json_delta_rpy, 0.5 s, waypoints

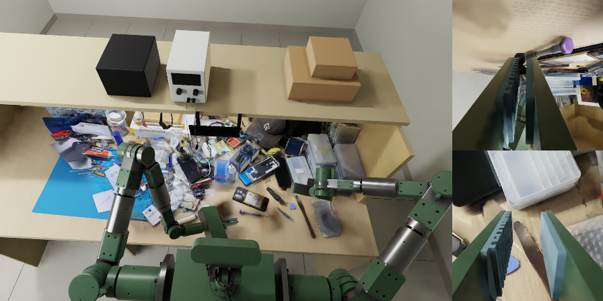R 437 -352 100, 46 -7 -88, -18 -98 -1, 21. L 295 -40 49, 36 -80 -47, 91 41 0, 6. Camera -108 11 1195, 56 0 -83, 4 -100 3

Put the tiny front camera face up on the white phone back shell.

{"right": {"position": {"x": -0.1, "y": 0.1, "z": 0.0}, "grip": 0.23}, "left": {"position": {"x": -1.2, "y": 6.6, "z": 18.7}, "rotation": {"roll": -8.3, "pitch": 27.1, "yaw": 13.4}, "grip": 0.20}}
